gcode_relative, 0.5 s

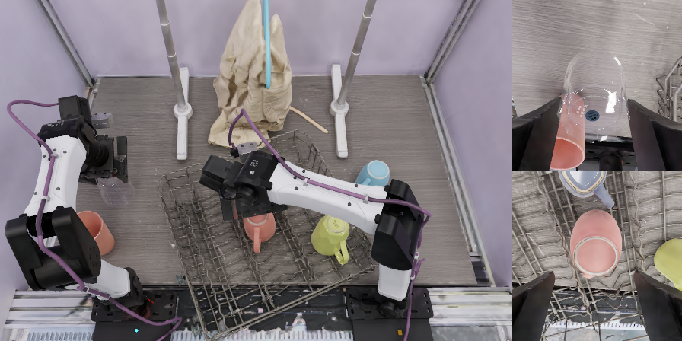R 192 11 163, 42 0 -91, 15 -99 7, 88. L 286 375 151, 31 5 -95, 10 -99 -2, 71. Camera -167 -4 977, 49 1 -87, -1 -100 -2

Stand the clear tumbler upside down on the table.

T1 G91 G1 X-0.3 Y0.3 Z-1.2 A0.2 B0.4 C-0.3 S88.6
T2 G91 G1 X-1.0 Y-0.5 Z-39.7 A-0.1 B0.2 C-0.3 S30.8
